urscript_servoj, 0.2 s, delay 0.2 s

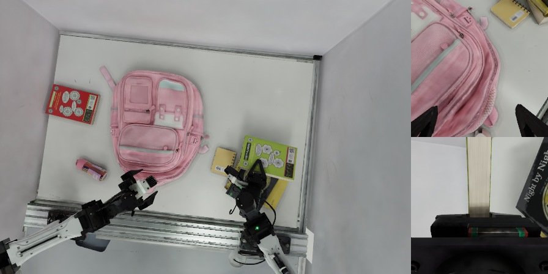R joints 35 65 28 5 41 -71, 320 -314 170, 90 -18 -40, -40 2 -92, 20. L joints -61 82 53 -24 -10 -5, 209 87 140, 44 -44 -78, -77 -63 -8, 96. Camera 357 -126 1174, 4 1 -100, 10 -99 -1
servoj([0.6053, 1.1285, 0.4968, 0.0792, 0.7220, -1.2340]) # right
rq_move(202) # right
servoj([-1.0603, 1.4280, 0.9331, -0.4160, -0.1670, -0.0856]) # left
rq_move(0) # left

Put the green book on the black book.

servoj([0.8645, 1.0338, 0.4054, -0.1229, 1.0407, -0.9114]) # right
rq_move(255) # right
